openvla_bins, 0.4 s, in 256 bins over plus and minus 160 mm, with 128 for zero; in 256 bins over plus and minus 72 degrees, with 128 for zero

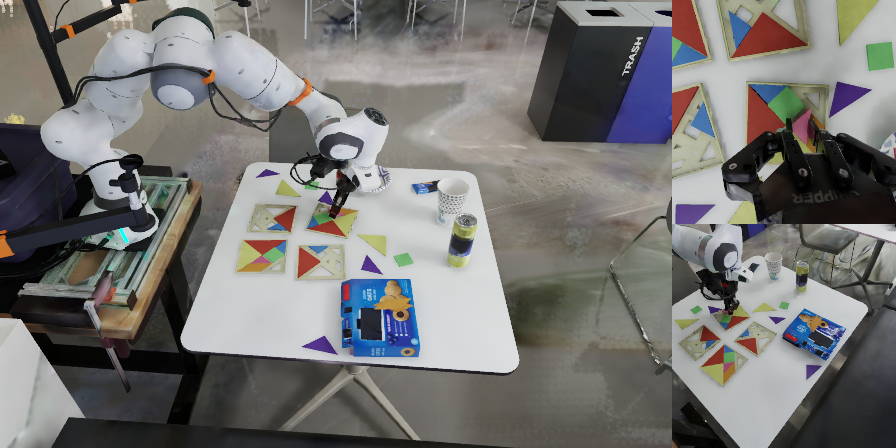R -3 -37 1418, -30 66 69, 28 -63 72, 28. Camera 920, 0 -76 -65

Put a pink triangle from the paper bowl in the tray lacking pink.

128 128 128 128 128 128 75
